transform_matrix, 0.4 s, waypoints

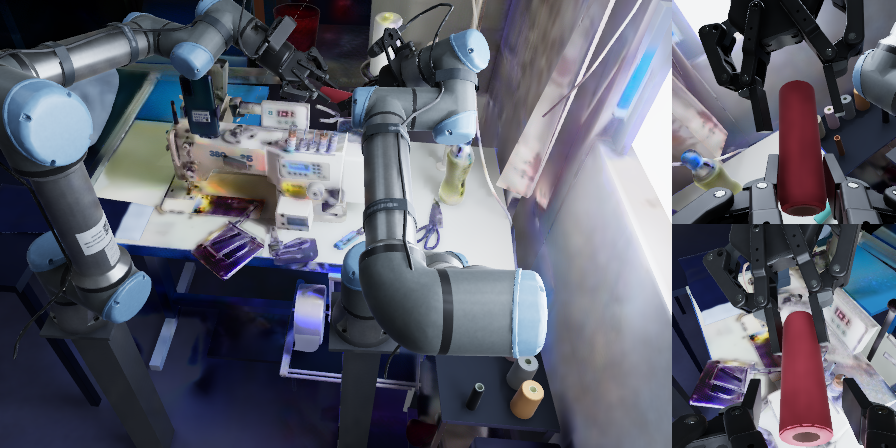R 278 -272 608, 39 69 -61, 87 -49 0, 54. L 304 -226 606, -26 -84 -48, -83 45 -34, 30. Camera -722 -267 1242, 70 1 -71, 4 -100 2
right matrix: 0.295 0.873 0.389 0.278 0.530 -0.488 0.694 -0.272 0.795 0.002 -0.606 0.608; gripper: 0.054
left matrix: -0.497 -0.829 -0.256 0.304 -0.313 0.447 -0.838 -0.226 0.809 -0.336 -0.482 0.606; gripper: 0.030

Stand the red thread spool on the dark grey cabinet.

right matrix: 0.295 0.873 0.389 0.278 0.530 -0.488 0.693 -0.272 0.795 0.002 -0.606 0.607; gripper: 0.014
left matrix: -0.496 -0.829 -0.257 0.304 -0.314 0.447 -0.838 -0.226 0.809 -0.335 -0.482 0.606; gripper: 0.000
